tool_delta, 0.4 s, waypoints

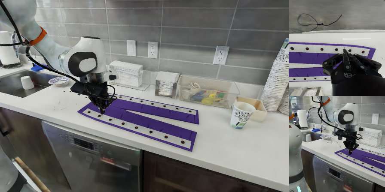R -200 422 599, -1 100 2, -93 -1 37, 1. Camera 481, 1 49 87, 100 -1 0

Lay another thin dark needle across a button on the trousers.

R494476502502502516499
